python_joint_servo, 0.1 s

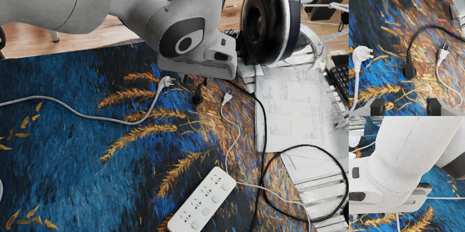R joints 10 47 5 -86 -18 131 7, 696 156 127, 5 -17 -99, 90 -42 11, 45. Camera 481 -280 820, 17 43 -88, 97 -23 8
arm.servo_j([0.178, 0.816, 0.091, -1.498, -0.321, 2.290, 0.117])
arm.gripper.move(0.045)

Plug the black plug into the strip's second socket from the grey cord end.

arm.servo_j([0.187, 0.878, 0.089, -1.410, -0.326, 2.248, 0.097])
arm.gripper.move(0.047)
